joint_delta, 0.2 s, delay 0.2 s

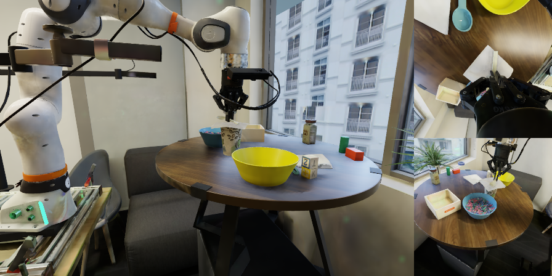R joints 14 10 -18 -100 12 108 -111, 610 7 141, -1 14 -99, -98 -21 -2, 10. Camera 383 -758 243, 18 96 -22, 98 -19 -1

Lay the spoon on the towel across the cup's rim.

R497513502511500499510490
